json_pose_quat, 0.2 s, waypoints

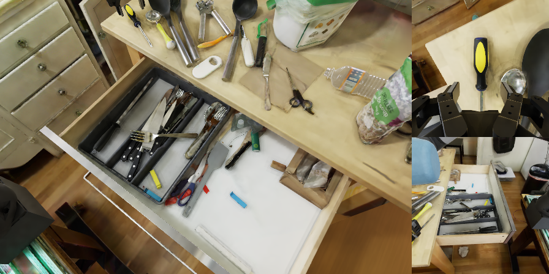R 651 195 282, 0 0 -100, 94 -35 0, 60. Camera 241 -459 833, 35 29 -89, 65 -76 0
{"arm": {"position": [0.651, 0.195, 0.282], "rotation": [0.000, -0.822, -0.570, 0.001], "gripper": 0.060}}

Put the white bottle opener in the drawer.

{"arm": {"position": [0.652, 0.194, 0.285], "rotation": [-0.001, -0.822, -0.569, 0.001]}}
